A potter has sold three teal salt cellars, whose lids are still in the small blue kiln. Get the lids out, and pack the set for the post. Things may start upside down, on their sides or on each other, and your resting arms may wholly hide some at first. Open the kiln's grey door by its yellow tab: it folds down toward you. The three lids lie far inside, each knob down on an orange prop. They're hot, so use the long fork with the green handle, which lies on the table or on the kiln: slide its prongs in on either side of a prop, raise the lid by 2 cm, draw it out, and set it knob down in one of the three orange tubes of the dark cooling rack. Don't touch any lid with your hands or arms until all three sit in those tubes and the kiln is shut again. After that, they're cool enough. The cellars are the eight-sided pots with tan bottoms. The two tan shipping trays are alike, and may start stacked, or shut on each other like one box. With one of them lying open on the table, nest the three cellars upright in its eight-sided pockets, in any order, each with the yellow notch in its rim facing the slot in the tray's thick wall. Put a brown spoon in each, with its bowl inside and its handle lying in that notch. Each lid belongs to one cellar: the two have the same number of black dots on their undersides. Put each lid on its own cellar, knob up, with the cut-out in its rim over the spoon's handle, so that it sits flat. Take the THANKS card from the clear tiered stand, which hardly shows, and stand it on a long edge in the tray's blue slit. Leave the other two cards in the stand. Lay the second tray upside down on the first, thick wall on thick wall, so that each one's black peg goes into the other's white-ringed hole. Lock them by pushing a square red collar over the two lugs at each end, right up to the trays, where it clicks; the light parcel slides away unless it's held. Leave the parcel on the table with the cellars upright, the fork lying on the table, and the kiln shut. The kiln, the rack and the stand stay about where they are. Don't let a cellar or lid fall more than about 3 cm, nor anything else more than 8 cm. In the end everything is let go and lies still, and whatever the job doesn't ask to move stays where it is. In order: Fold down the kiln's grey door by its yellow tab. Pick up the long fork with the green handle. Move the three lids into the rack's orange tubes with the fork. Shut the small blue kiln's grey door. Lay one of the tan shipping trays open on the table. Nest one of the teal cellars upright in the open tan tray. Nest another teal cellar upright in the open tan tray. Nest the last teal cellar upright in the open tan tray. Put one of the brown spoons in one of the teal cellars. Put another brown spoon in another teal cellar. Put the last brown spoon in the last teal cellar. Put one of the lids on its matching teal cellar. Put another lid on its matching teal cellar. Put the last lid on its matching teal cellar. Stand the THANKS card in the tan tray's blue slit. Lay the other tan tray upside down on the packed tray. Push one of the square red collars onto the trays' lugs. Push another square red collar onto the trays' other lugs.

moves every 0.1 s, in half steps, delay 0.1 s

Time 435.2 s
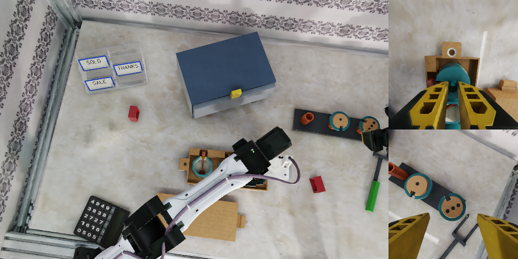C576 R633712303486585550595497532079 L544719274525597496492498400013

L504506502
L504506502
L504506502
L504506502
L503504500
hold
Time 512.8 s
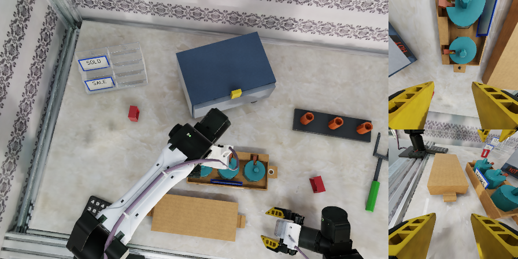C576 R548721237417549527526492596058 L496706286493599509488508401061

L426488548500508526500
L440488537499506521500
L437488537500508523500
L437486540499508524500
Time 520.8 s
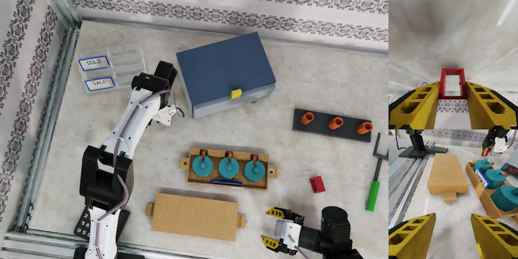C576 R548721237417549527526492596058 L456721321455589509488505401038

L508438514538464457490
L501460512536462456490
L504466515540460453490
L509464521541460452490
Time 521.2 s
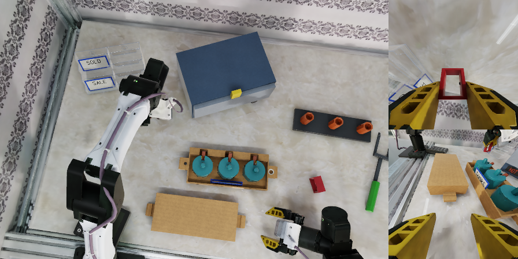C576 R548721237417549527526492596058 L456718319468594513506516401038

L511456527544460450490
L515452532547460450490
L512452531547460450490
L513450533547462450490
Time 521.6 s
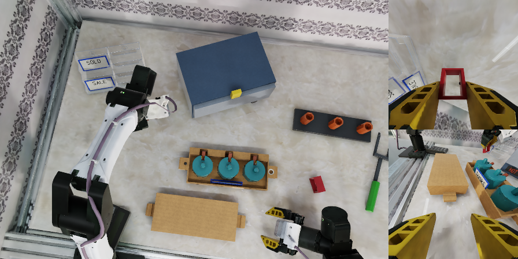C576 R548721237417549527526492596058 L456719317482596521527525407038

L514448537547462450490
L513446538547462450490
L514444540547462450490
L513442538549462449490
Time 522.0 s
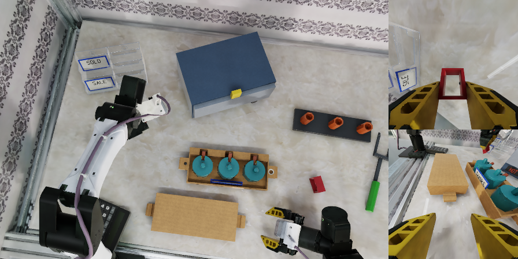C576 R548721237417549527526492596058 L456719316494595531548530417038

L514440540550462450490
L512436541550462450490
L513432546552462449490
L510432545552462449490
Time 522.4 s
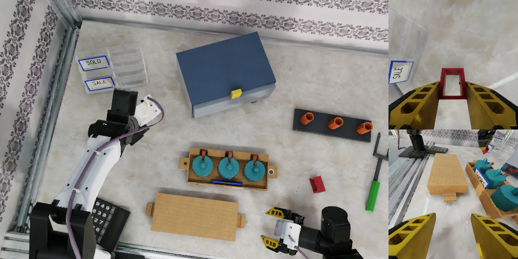C576 R548721237417549527526492596058 L457720315504590542566530431038

L509430547552462449490
L509426547554464449490
L509422547554464449490
L509420547556464451490
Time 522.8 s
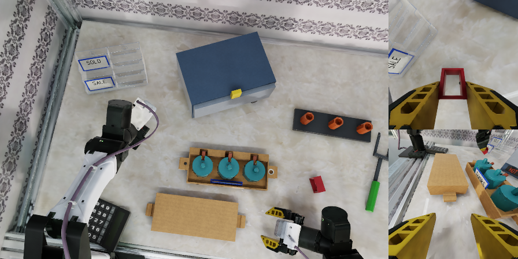C576 R548721237417549527526492596058 L457721313510583554582524448038

L510416548557464450490
L508412549559462448490
L507408548560462450490
L507408551563464450490
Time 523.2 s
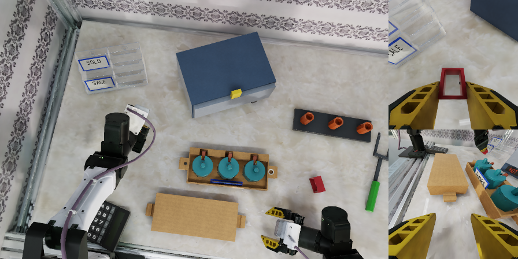C576 R548721237417549527526492596058 L457722313513574566593514466038

L508408549566466451490
L509436544559470458490
L508462542552476466490
L505464542543482477490
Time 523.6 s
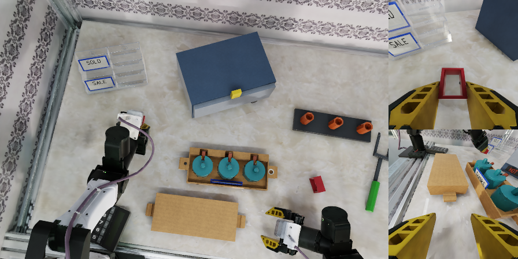C576 R548721237417549527526492596058 L458723313514561578598503480038

L501476537532488485490
L501468537530492489490
L502474534527494492490
L500484526521494494490
